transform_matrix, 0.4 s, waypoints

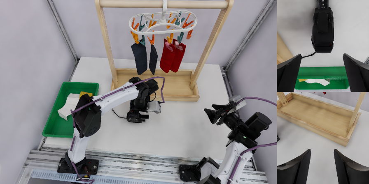R 260 -331 231, 85 51 -14, 51 -86 -1, 43. L 283 42 107, 0 -1 -100, -100 3 0, 80. Camera -107 -13 889, 56 4 -83, 6 -100 -1
right matrix: 0.129 0.510 0.850 0.260 0.064 -0.860 0.506 -0.331 0.990 -0.011 -0.144 0.231; gripper: 0.043
left matrix: -0.031 -1.000 -0.001 0.283 -0.999 0.031 -0.013 0.042 0.013 0.000 -1.000 0.107; gripper: 0.080

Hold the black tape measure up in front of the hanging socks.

right matrix: 0.131 0.517 0.846 0.261 0.066 -0.856 0.513 -0.331 0.989 -0.012 -0.146 0.231; gripper: 0.044
left matrix: -0.033 -0.999 0.004 0.285 -0.995 0.033 0.092 0.041 -0.092 -0.001 -0.996 0.061
